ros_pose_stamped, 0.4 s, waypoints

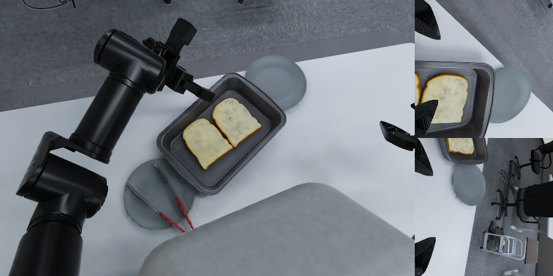R 370 -453 222, 75 28 -59, 35 -94 -1, 92. L 561 -18 97, 10 -56 -82, -77 -57 29, 92. Camera 148 31 873, 32 -4 -95, -14 -99 0
right_pose: {position: {x: 0.3699, y: -0.4527, z: 0.2215}, orientation: {x: -0.878, y: -0.155, z: -0.445, w: 0.084}}
right_gripper: {position: 0.0924}
left_pose: {position: {x: 0.5606, y: -0.0177, z: 0.0966}, orientation: {x: 0.868, y: -0.397, z: 0.169, w: 0.244}}
left_gripper: {position: 0.0924}

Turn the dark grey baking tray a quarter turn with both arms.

right_pose: {position: {x: 0.4129, y: -0.3672, z: 0.2105}, orientation: {x: -0.838, y: -0.357, z: -0.405, w: 0.080}}
left_pose: {position: {x: 0.5648, y: -0.0079, z: 0.0923}, orientation: {x: 0.875, y: -0.401, z: 0.158, w: 0.221}}
